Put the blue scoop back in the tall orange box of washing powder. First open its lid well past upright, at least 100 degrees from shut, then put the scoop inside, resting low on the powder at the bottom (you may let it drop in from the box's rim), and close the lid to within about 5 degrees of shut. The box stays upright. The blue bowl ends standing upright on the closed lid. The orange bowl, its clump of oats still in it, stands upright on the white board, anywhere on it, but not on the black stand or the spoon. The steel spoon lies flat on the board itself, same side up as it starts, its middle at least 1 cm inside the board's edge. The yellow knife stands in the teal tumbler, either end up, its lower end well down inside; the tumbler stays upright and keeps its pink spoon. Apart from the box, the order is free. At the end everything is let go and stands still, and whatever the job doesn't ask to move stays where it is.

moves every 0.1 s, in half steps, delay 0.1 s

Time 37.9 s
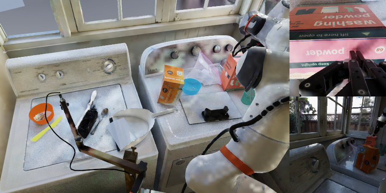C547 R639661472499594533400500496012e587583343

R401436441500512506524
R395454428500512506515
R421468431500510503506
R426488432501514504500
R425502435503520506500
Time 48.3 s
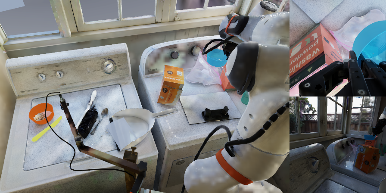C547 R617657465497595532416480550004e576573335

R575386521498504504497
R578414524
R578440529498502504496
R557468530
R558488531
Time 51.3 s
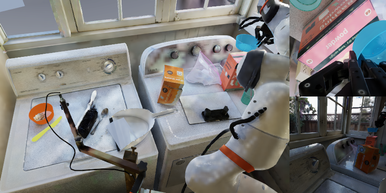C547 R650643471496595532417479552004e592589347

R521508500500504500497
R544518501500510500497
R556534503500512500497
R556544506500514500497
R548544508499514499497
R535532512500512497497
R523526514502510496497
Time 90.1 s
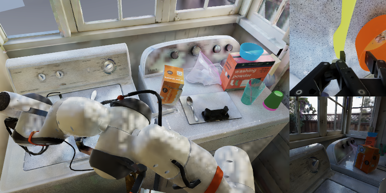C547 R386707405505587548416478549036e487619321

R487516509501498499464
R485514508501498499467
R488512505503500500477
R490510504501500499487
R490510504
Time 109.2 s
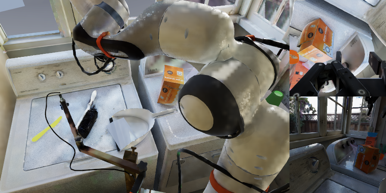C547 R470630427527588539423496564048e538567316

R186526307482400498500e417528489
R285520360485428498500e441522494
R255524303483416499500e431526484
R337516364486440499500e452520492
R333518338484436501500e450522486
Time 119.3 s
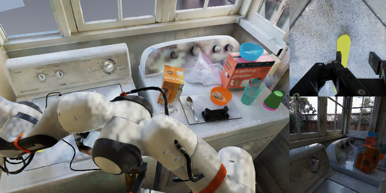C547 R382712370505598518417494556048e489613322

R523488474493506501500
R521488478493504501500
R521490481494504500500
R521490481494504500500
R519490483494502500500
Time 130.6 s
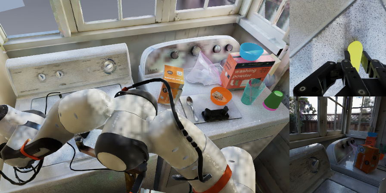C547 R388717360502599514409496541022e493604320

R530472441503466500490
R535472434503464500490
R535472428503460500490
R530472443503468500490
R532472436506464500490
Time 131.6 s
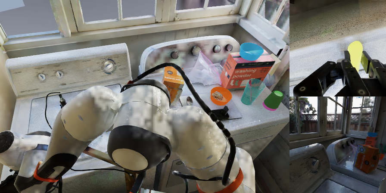C547 R397718334495599514400495496022e500590314

R519474459504472502490
R515476465504476502490
R510478478504480502490
R505482485504484502490
R502486490504488502490
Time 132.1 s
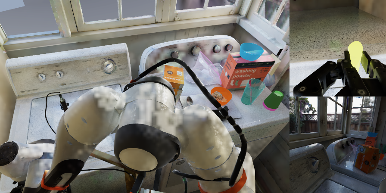C547 R401718326493599513402495481022e503587312

R499486493504490502490
R496488496504492502490
R494490497504492502490
R494492497504492502490
R494492497503494500490
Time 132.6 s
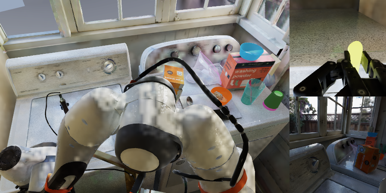C547 R402719324492599513403495476022e503587312

R493492498
R494492500
R493492501
R493492501
R493492501
R494492503
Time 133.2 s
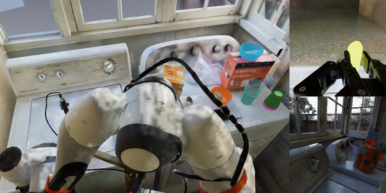C547 R402719323491599513404495474022e503586312

R494492503
R495492507
R494492508
R494492508
R497492508
R498494507
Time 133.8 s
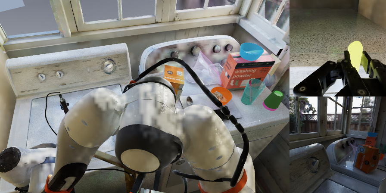C547 R401719323491599513404495473022e503586312

R500498503
hold
hold
hold
hold
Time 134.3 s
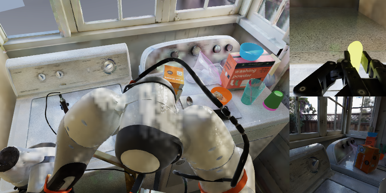C547 R401718323491599514404495474022e503586311

hold
hold
R500500500500500500528
R500500500500500500528
R500500500500500500528
R500500500500500500519
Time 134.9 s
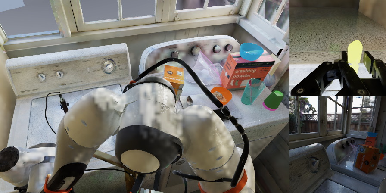C547 R401718323491599514404495474039e503586311

R500500500500500500510
hold
hold
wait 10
R501502499507502502500
R502504496515502502500
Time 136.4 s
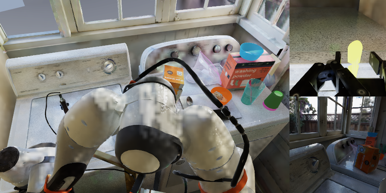C547 R401718323491599514404495473050e503586310

R502506490529502506500
R504508483538504506500
R505508482529504506500
R508512482528504507500
R509514492529504506500
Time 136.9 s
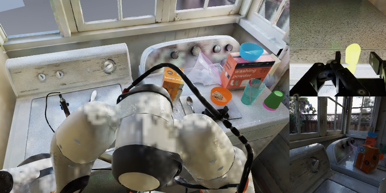C547 R400719322489594534404498473050e501587303

R510518502529502506500
R510524502525502507500
R507524499515502505500
R507522499508502503500
R507518499
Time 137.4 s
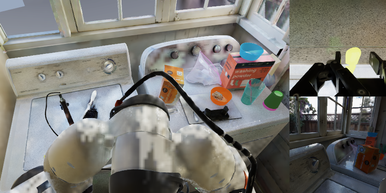C547 R400720322486587548404499473050e500587296

R507514499
R506514497
R506514495
R506514495
R505512493
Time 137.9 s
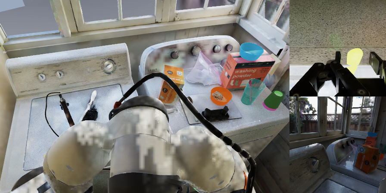C547 R401721323486586549403499474050e499588295

R503508494
R500504497
hold
hold
R499498499499500501460
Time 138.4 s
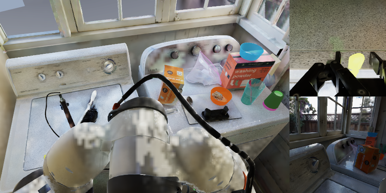C547 R401722322486586549403499474050e499588295

R500498500499500501460
R500498500499500501460
R500498500500500500463
R501498501500500500472
R503498500500500500477
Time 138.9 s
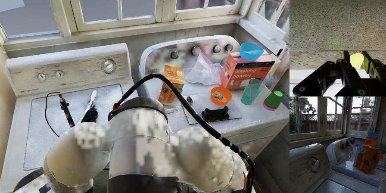C547 R401722322485586548403498474023e499588295

R503498500500500500477
R503498500500500500477
hold
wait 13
R497478503
R497454508
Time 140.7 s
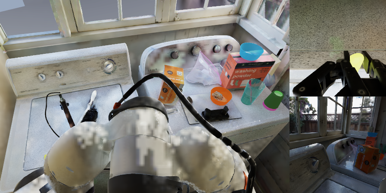C547 R401721322485586548403498474023e500587295

R493416522500492494490
R494386535502482487490
R499364538503474479490
R505352533501470475490
R509348516501468472490
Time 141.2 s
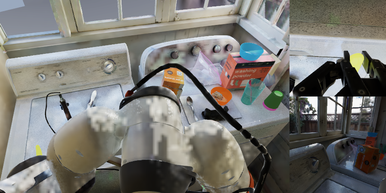C547 R398702329483586549407502464023e507580298

R511348503501468472490
R512350492501468472490
R509352489501468472490
R509354492501466472490
R510354496499466472490
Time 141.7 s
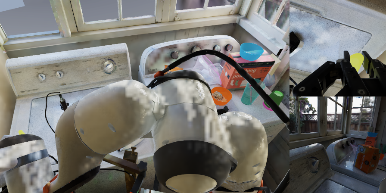C547 R399672331485586550417516446023e520571298

R521358508499464472490
R527360518499464469490
R541368533499462469490
R550376541497462470490
R561388553497462470490
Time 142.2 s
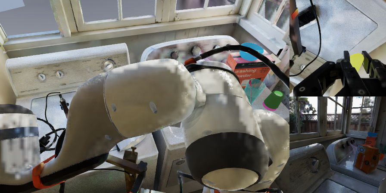C547 R404647336487586550432529432023e530566298

R571398560499462472490
R577408568497464473490
R583416571497464473490
R588422574494464473490
R590424573494464473490
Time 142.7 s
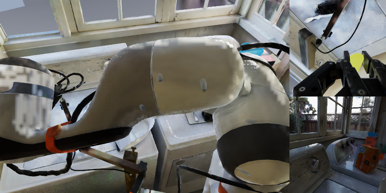C547 R418624354489585551456541421023e543562298

R587426570496464474490
R584428567494464476490
R568442552494468478490
R555454540492474483490
R530476516492482488490
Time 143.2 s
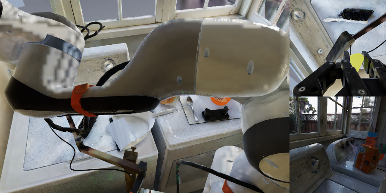C547 R434610369491586551476548415023e553561298

R509494498492488491490
R496504487492492494490
R492508483492494494490
R492508483490494495490
R491508484492494497490
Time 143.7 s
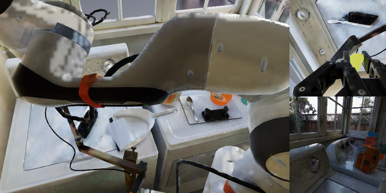C547 R436608371491586550480548414023e555561298

R491506487493496498490
R490502492
R492500497
R493498501
R494498503
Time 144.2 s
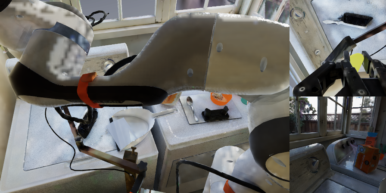C547 R436609369491588547482545413023e555561298

R496498504
R497498503
hold
hold
hold
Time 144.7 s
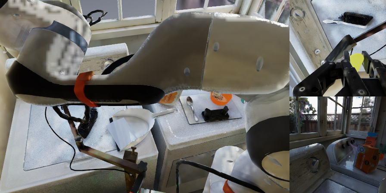C547 R435609369491588547482545413023e554561298

hold
R504500504e500500500
R509502516500498497490e499500501
R518504535500498494490e500500503
R531508561500496492490e498500504
R542510586502494490490e498500507
R555512606502492487490e497500508
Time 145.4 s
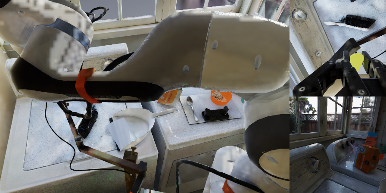C547 R438609374493588547485546413023e554561298

R565516622504490486490e498500510
R577518636502488485490e497502511
R590520648504486483490e498502513
R608522656502484482490e499502514
R626524661501482480490e501502516
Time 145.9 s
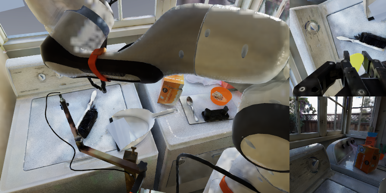C547 R454612397502588548495548412023e553561301

R646528662500480479490e503502516
R665530659500480476490e506502516
R682532654500480476490e509502516
R699534643498480474490e512502516
R714536633496478474490e516502515
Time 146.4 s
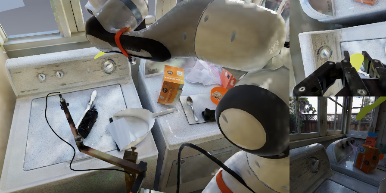C547 R485616429512588547512545412023e553562305

R729536619494478473490e518500514
R740534604493478474490e519500512
R748534586493478474490e521500511
R751534570491478475490e524500508
R752534550489478475490e525500507
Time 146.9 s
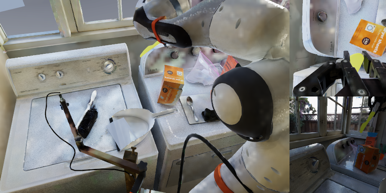C547 R532621451524587543530536411023e556562310

R750534533487480477490e525500507
R746534515488480478490e525500504
R738532501488480478490e525500501
R730532486488480481490e526500498
R717528474487482482490e524500497
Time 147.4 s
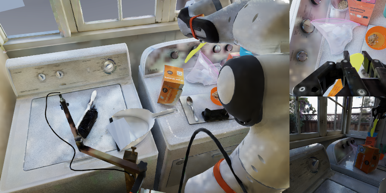C547 R588626456535586536545518412023e562563313

R700526465488482484490e523500496
R681524458489484485490e522500494
R661524454489484488490e519500494
R638524453491486490490e517500492
R617520456493488493490e515500492
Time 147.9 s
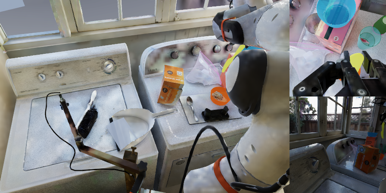C547 R626630448542586530553504415023e567563314

R591518464496490493490e510498491
R565516471499492496490e508498490
R539514481500492497490e503498492
R516512491501494499490e500498492
R502510496503494500490
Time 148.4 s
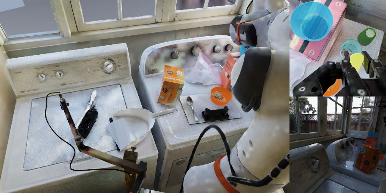C547 R640631442545585527555497417023e569563314

R494508500504496502490
R492508500504496502490
R492508500504496502490
R494508500504498502490
R494506497
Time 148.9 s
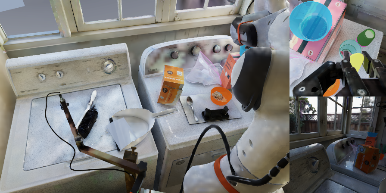C547 R640632443544585528556498417023e569563314

R496504496
R496500496
R496498496
R496496496
R496496496
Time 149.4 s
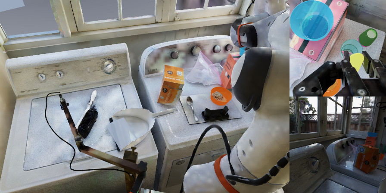C547 R640633443544585529557499418023e569563313

R497496497
hold
hold
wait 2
R511504503505500493490
R522506507509500489490
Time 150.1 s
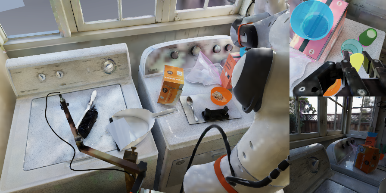C547 R639632442544585529557499418023e569563312

R543508512517500477490
R563510513523502466490
R576514515528502459490
R578520518529502458490
R577524522531500456490
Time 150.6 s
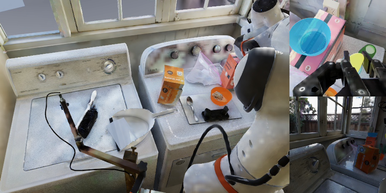C547 R649633445559570540557500418023e570563313

R576524528531500456490
R564532529526500466490
R552536528521498473490
R540544529514498482490
R530550530509498489490
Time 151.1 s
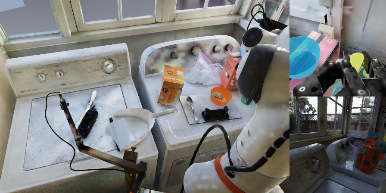C547 R658640445571551548556500417023e573565317

R521562529506498495490
R520570528504498496490
R518582526
R518588526
R518566526503498494490
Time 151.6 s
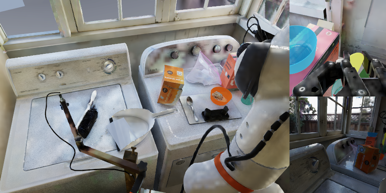C547 R659652446572550549556501417023e575567323

R520566525503498494490
R520564525503498494490
R519552524502498493490
R519550524502498493490
R517544525503498492490
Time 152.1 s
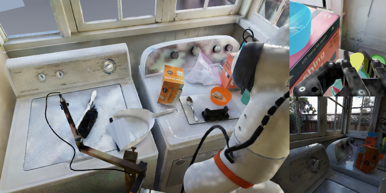C547 R659667446571551549556501417023e576571330

R517538525503498492490
R516524526503498492490
R516520526505498493490
R517516525505498493490
R517516525505498493490
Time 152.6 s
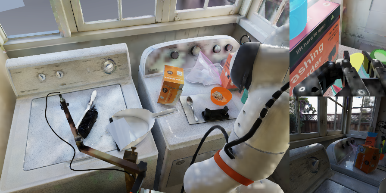C547 R659673446571550549556501417023e577573334

R519516524502498493490
R519512524502498493490
R519512524503498492490
R517514522503498492490
R516512523503498492490
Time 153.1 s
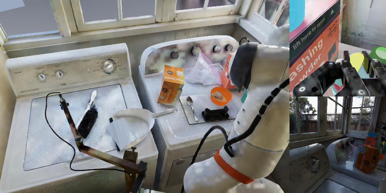C547 R659676446572550548556501417023e578574335

R516508523503498494517
R516502523505498493517
R517498522505496493517
R517498522503496492509
R517498522502496493500
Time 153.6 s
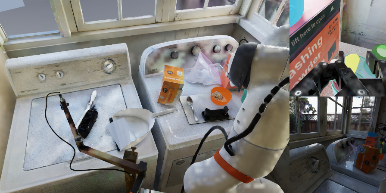C547 R659678446572550549556501417040e578575337

R513500520
R508500515
R505502509
R501500501
hold
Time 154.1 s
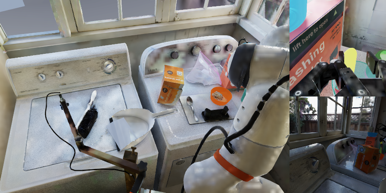C547 R661678449572548550557500418040e579576338

R499498496
R497496497
R497496497
R497498497
R497498497
R497498497
R497498497
R497496497
R492482491
R486468488
R476442479
R465424470
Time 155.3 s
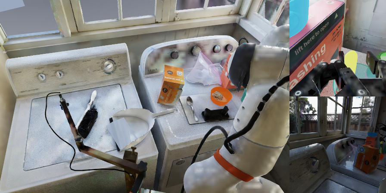C547 R661674450572546551557501418040e578575336

R455412462
R451406458
R455420457
R462436458
R473466465
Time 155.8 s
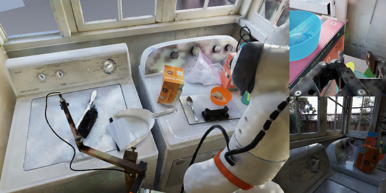C547 R655657447572546552558501418040e575569327

R483488472496504504500
R487504480496504504500
R491510484494502503500
R492510488
R492508488
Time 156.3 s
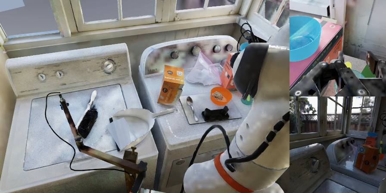C547 R654655444572547551558501418040e573567322

R495504491
R498500491
R502498493
R502498496
hold
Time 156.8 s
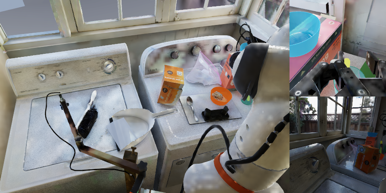C547 R653656443572548550557500418040e573566322

hold
hold
hold
hold
hold
